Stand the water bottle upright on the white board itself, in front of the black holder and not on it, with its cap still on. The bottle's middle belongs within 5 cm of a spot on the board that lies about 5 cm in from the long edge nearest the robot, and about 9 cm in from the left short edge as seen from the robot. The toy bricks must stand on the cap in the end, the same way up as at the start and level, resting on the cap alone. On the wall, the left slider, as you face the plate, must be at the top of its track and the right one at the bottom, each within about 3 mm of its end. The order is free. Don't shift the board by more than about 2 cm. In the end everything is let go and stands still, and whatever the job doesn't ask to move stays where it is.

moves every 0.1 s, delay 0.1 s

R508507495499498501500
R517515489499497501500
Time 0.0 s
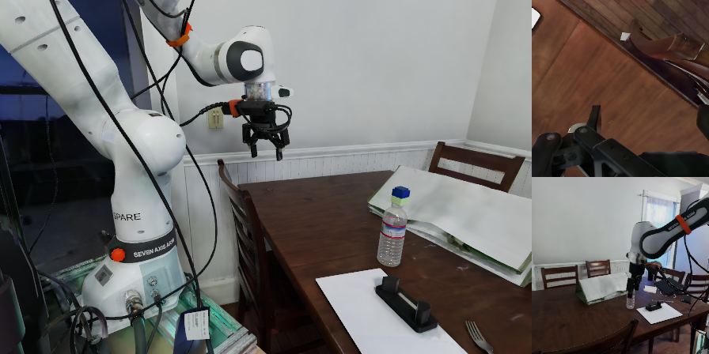C518 R500555450509599505419504558088e420446364

R534528478498494502500
R549540469497491502500
R561549463496489503500
R566553461495488503500
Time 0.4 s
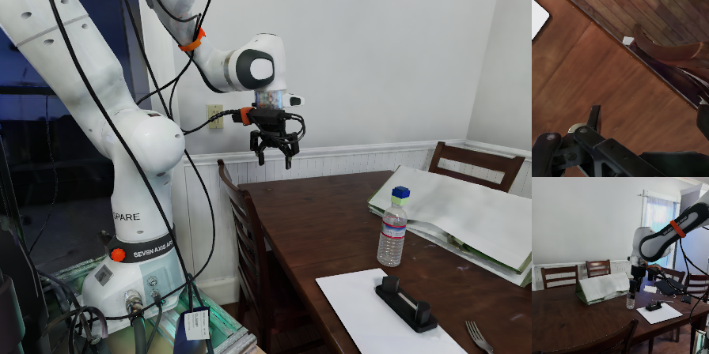C518 R510563442506600504415502553088e427444370

R570553461495488502500
R573552463495488502500
R576550464496487501500
R578549464497487501500
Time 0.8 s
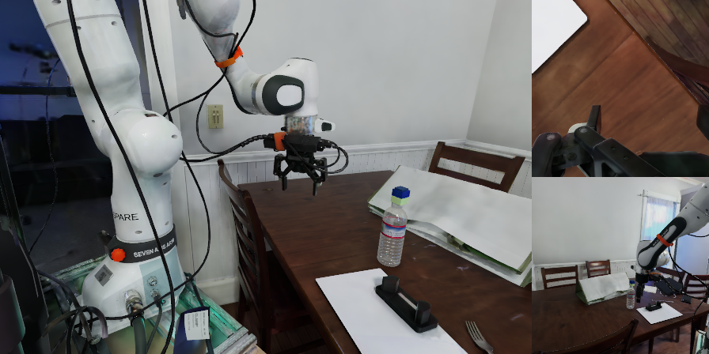C518 R528578430502600501410502543088e444443381

R579546466499488500500
R579544467501488500500
R577539470505489499500
R575534473508489498500
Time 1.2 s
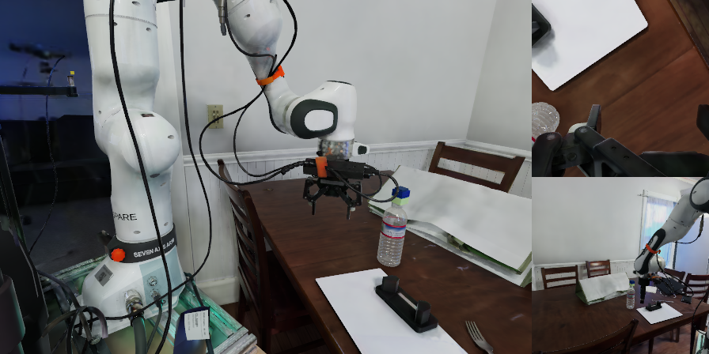C518 R551592417501600504405500531088e464449393

R570526477511490496500
R565520481514491495500
R559512487519492495500
R554506491522493494500
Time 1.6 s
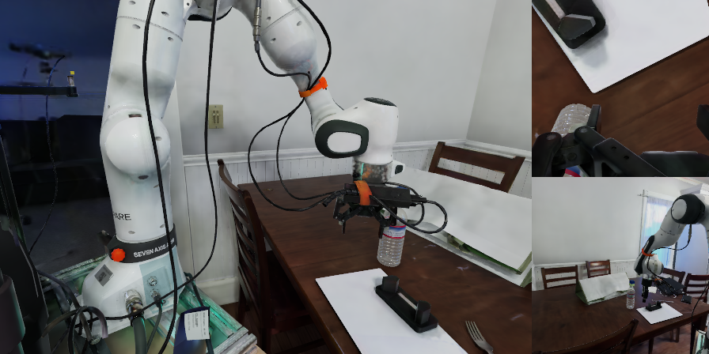C518 R566598411504599516403500524088e477455395

R549499495527493494500
R545494497531494494500
R541488501534494493500
R538485502536495493500
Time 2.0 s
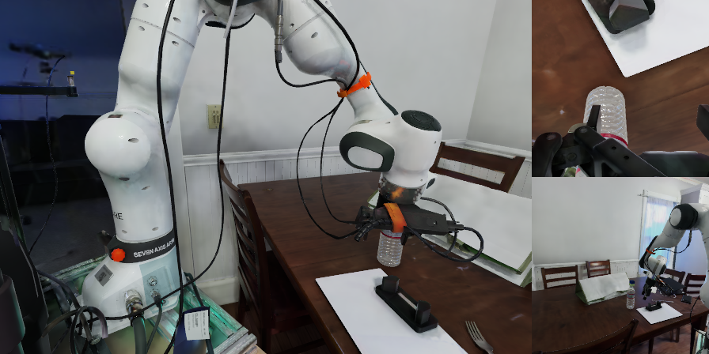C518 R577597408507590543402498519088e486460388

R534482505537496492500
R531481506538497492500
R527483507535498492500
R524484507531498492500
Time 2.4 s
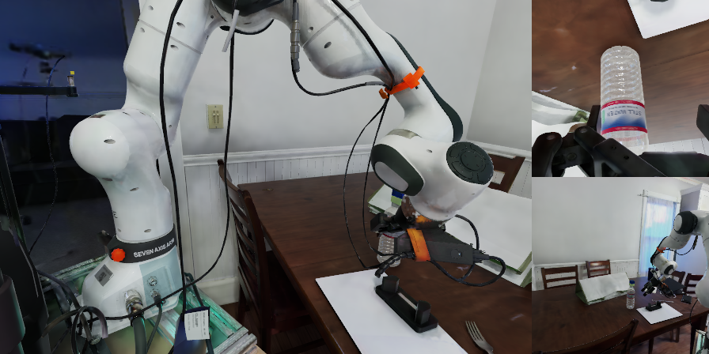C518 R584592409509567573401497515088e493465378

R519487507525498493500
R516488508520499494500
R513490507513499496500
R511492505508500497500
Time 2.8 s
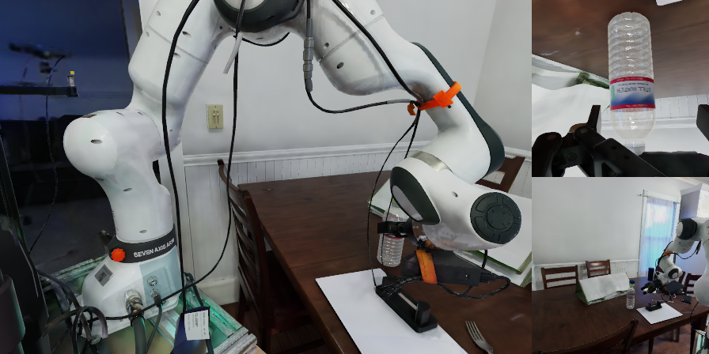C518 R587590410510550586401497514088e498471371

R509493504504500497500
R508492503503500497500
R506493502503500497500
R505493501503501497500
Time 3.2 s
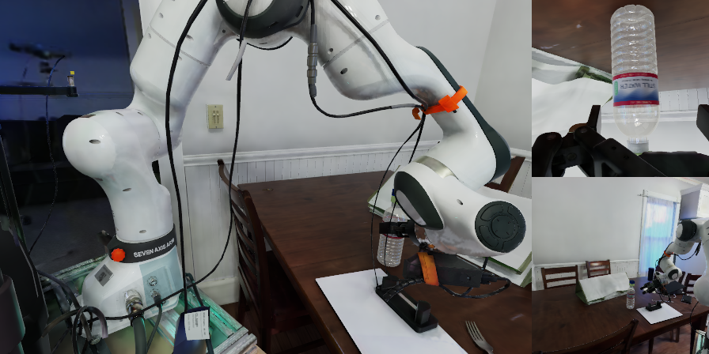C518 R588590411510549587401498513088e498472370

R504495500502501498500
R502497499
hold
hold
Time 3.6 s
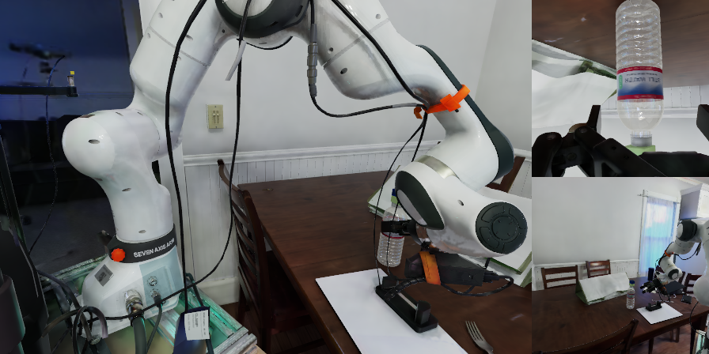C518 R589588411512547587401499514088e498472370

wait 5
R500503505
R500506510
R501511519
R502517526
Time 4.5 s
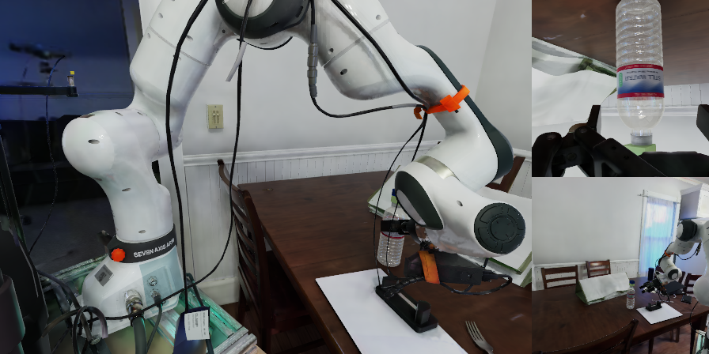C518 R589588413512546588401499514088e499473370

R503521530
R504523533
R506523533
R507523531
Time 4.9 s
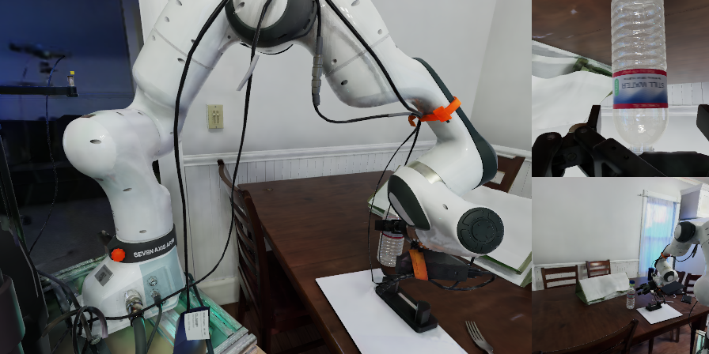C518 R589593423511545589401499513088e501475372

R507521527
R507520523
R507516517
R506514513
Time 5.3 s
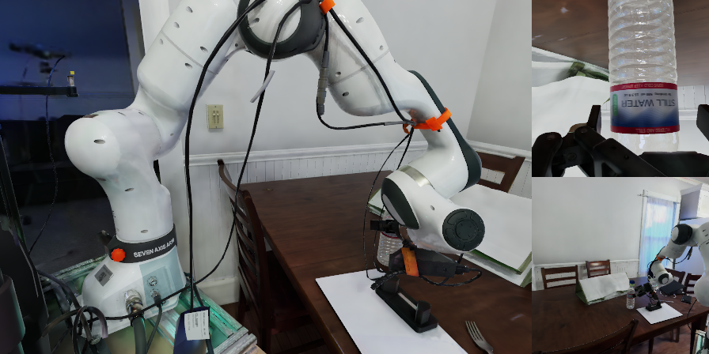C518 R590598431511545589401499513088e504478375

R506510507
R505508504
R504506501497500499481
R503506501497500499481
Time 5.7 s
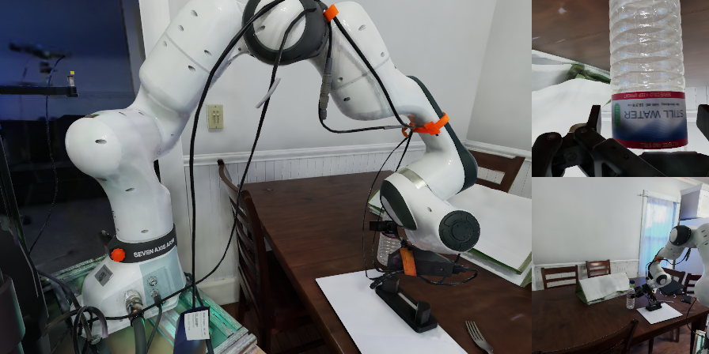C518 R591599432511545589401499513085e504479376

R502506501497500499472
R502506501497500500483
R501505502498500500460
R501506501498500500460
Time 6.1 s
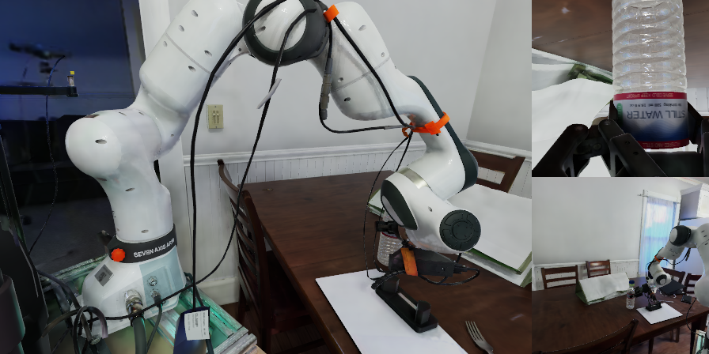C518 R591599432512545588401499513058e505479376

R500506501498500500460
R500506501498500500460
R500506501
R500506501
R500506501
R500506501
R500506501
R500506501
R500506501
R500506501
R500506501
R500506501
R500506501
R500506501
R500506501
R500499501
R500492501
R495481498
R489470495
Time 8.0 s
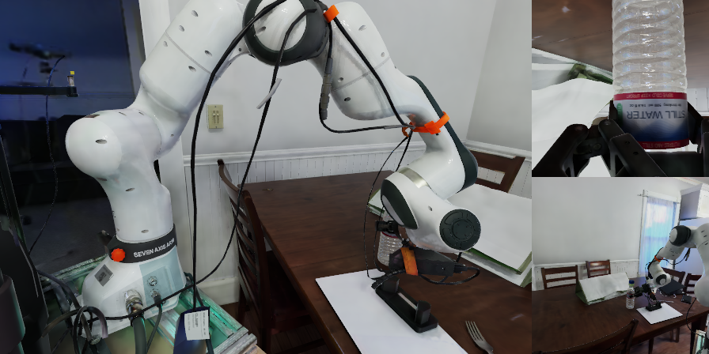C518 R592599433512545588401500513059e504479376

R475463486498498501490
R461457479499497501490
R449458471499495501490
R440460466500494501490
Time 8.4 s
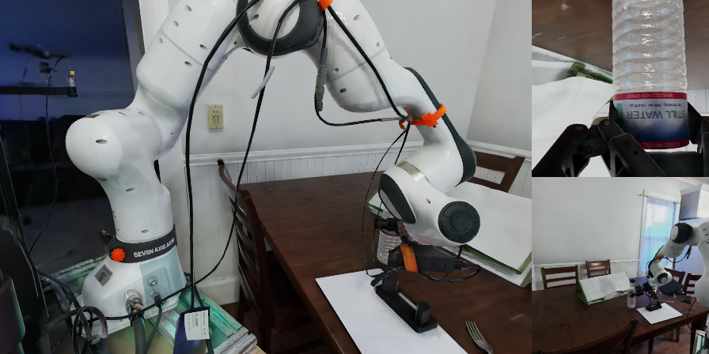C518 R588595429511548587401500513059e501474375

R436465463501493501490
R435470461502493501490
R437475460502493501490
R439478460502493500490
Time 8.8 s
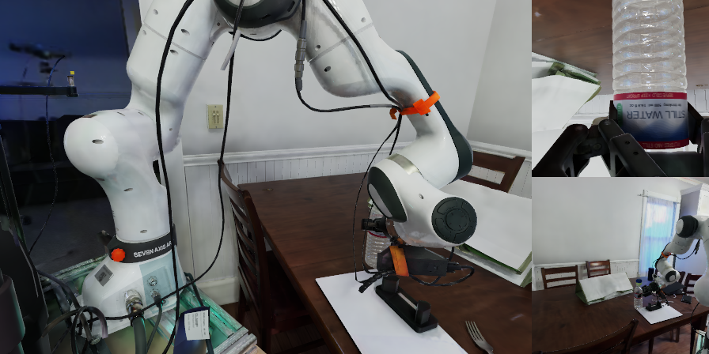C518 R573592418507549587400500508059e494467373

R444482459502493500490
R447484459503493500490
R455486460503494500490
R461488461503494500490
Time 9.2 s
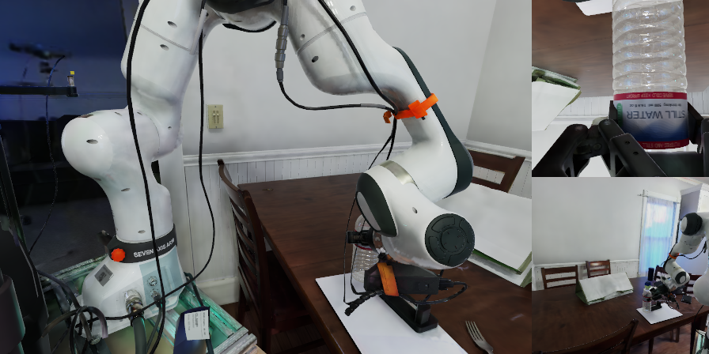C518 R561594405502549587400500503059e491465368

R469488466503495500490
R475488471503495501490
R481488479503495501490
R485489485503496501490e493498485
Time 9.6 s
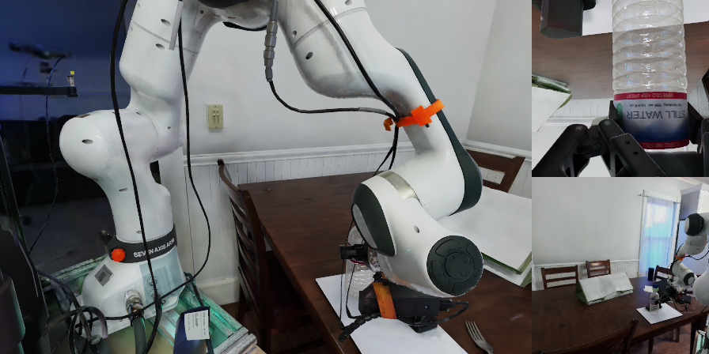C518 R555595394500549587400500500059e490465365

R489488492504496501490e494498488
R492487496504497501490
R494486498503497501490
R494485500503497501490
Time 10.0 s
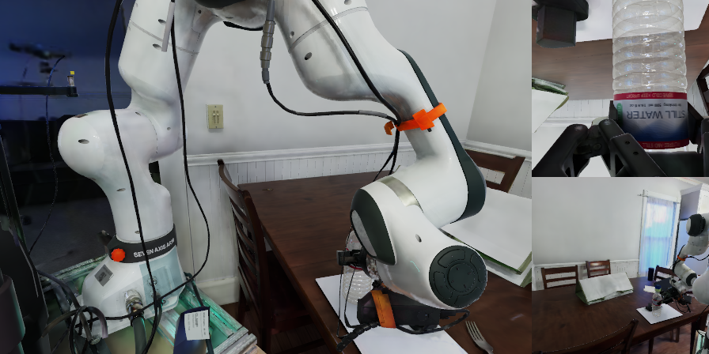C518 R553596392500549587400500500059e490465363

R494485500503497501490
R494485500503497501490
R495486499503498501490
R497489499
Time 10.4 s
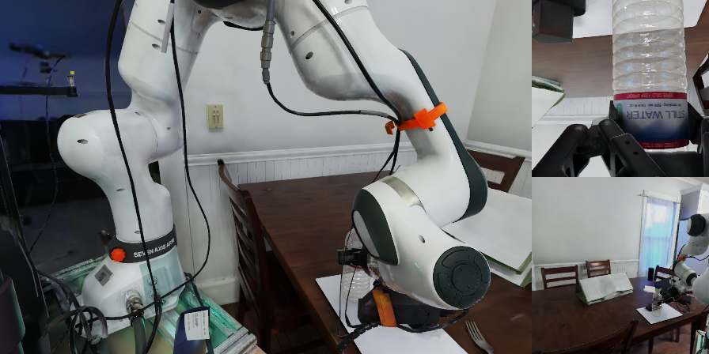C518 R553594393498547588400500497059e490465362

R498492499
R499494501
R499496502
R499497502
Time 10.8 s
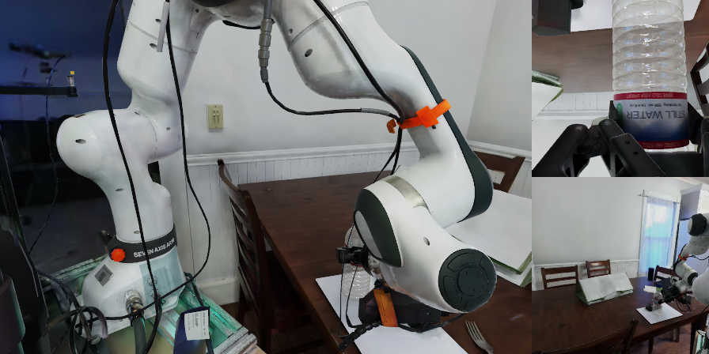C518 R552593392497546589400500497059e489465361

R498499501
R498500501
R498501500
R497501500
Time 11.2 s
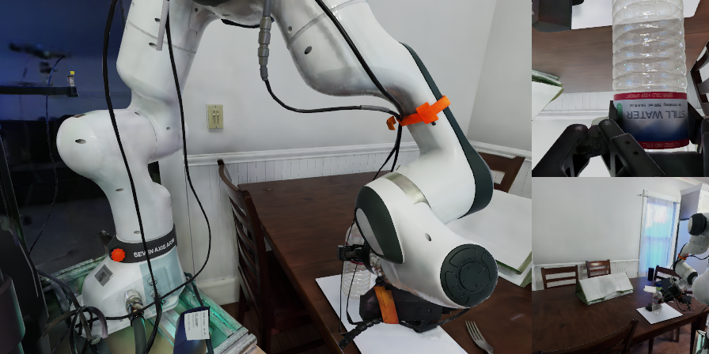C518 R553592392497546589400499497059e489465361

R498501500
hold
hold
hold
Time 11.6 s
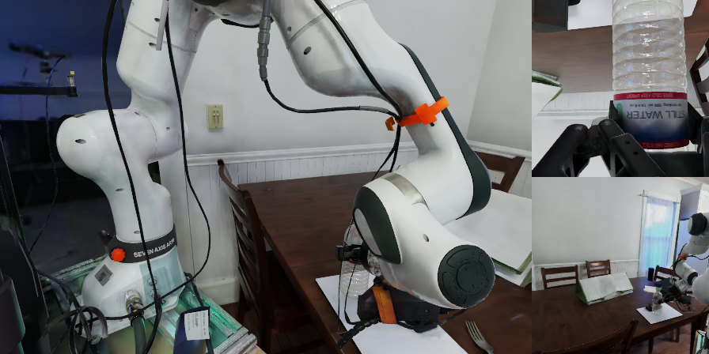C518 R552592392497546588400499497059e489464361

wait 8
R500505501
R500508501
R501511501
R501514501
R502515501
R503516501
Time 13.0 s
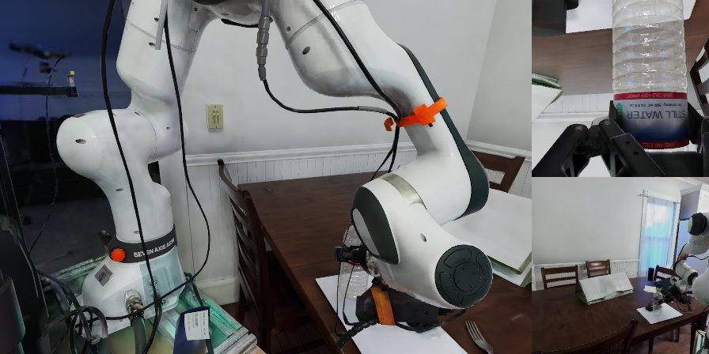C518 R551594392497547588400498497059e489465361

R503516501e508511489
R504515501e507511488
R504513501
R503510500
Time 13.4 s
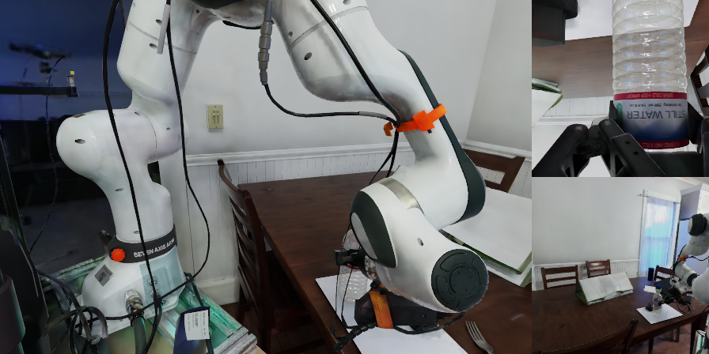C518 R551596393497548588400498498059e490465361

R503508499502499499514
R503506499501499498511
R503505499501499498529
R503503499501499499524e501505487
